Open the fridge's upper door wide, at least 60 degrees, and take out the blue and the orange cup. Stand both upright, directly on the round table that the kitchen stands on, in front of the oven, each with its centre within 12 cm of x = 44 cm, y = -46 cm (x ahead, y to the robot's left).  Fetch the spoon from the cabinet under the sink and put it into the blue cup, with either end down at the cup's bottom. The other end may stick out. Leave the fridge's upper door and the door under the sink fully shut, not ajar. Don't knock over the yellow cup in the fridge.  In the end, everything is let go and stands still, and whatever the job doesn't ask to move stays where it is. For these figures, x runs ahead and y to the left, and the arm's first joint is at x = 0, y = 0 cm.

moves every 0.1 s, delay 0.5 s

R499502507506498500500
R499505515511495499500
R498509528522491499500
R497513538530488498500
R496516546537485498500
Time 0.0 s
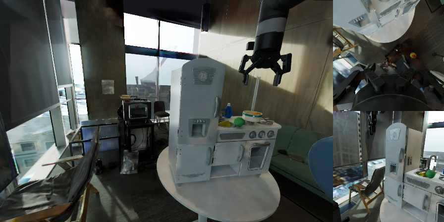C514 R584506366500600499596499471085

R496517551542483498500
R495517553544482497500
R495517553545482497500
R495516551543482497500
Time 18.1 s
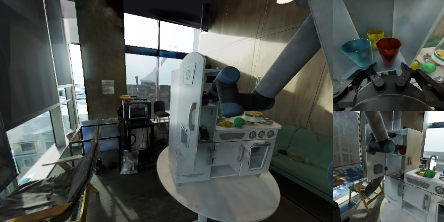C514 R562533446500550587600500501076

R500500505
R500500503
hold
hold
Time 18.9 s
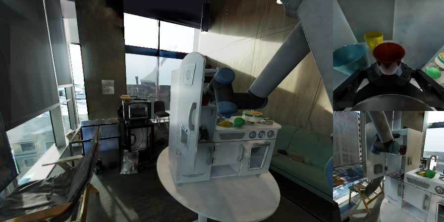C514 R562533454500550587600500501076

R500500499500500500460
R500500499500500500460
R500500499500500500460
hold
R500500499500500500460
R500500499500500500460
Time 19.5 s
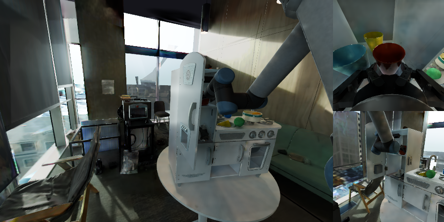C514 R562533455499550587600500501076

R500500499500500500460
R500500499500500500460
hold
hold
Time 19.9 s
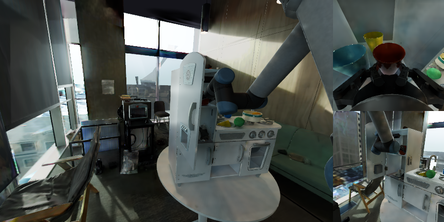C514 R562533455499550587600500501063

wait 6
R500493491
R500486481
R502485458
R503486437
R511493421500502500490
R518499411501503500490
R538514424501508500490
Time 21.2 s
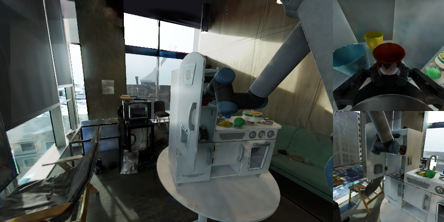C514 R562533454499550587600500501063

R556526439501512501490
R571537459501515501490
R582545474501518501490
R587550483501519500490
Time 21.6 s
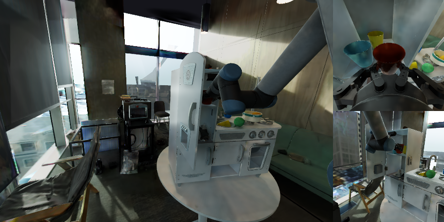C514 R563531441500551586600500501063

R590553489500520500490
R591555492500521500490
R592556493500521500490
R591558495500522500490
